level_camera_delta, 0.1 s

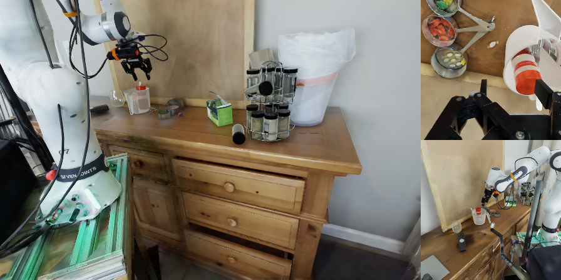R -361 171 1066, 6 95 31, -98 0 18, 68. Camera 352, -4 46 89, 100 8 0

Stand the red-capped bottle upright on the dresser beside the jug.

R487498524502498501500
